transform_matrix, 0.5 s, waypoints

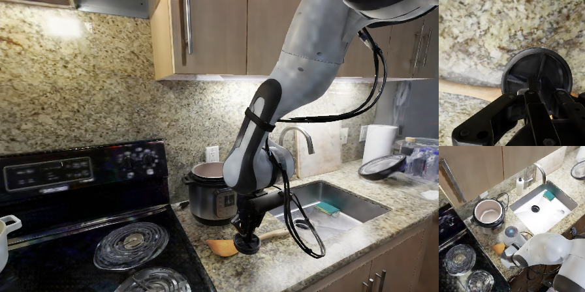R 491 98 230, 0 0 -100, -14 99 0, 12. Camera 3 423 675, 88 -42 -24, -43 -90 -2
matrix: -0.990 -0.138 0.002 0.491 -0.138 0.990 0.002 0.098 -0.002 0.002 -1.000 0.230; gripper: 0.012

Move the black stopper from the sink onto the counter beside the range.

matrix: -0.999 -0.049 -0.003 0.458 -0.049 0.999 -0.001 0.160 0.003 -0.001 -1.000 0.227; gripper: 0.000
